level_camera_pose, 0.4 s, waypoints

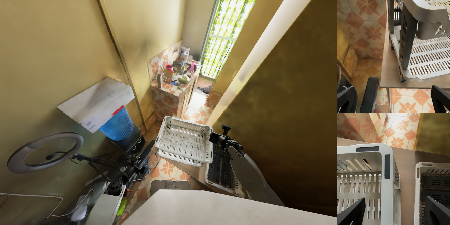R 360 652 275, 10 76 64, 95 12 -28, 70. L -172 734 144, 44 45 78, 87 0 -49, 89. Base. Camera 993, 2 80 60, 100 -2 0
R590663319510576564595512472070 L457684286544545578587500451089 B500500500

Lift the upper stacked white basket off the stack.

R594656315509576564595511472090
